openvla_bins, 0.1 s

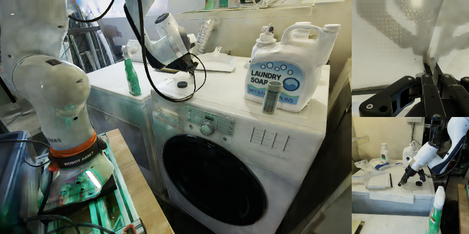R 87 -244 937, 41 41 81, -78 -31 55, 9. Camera 342, -8 -83 -56

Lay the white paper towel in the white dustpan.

127 123 126 122 126 133 1
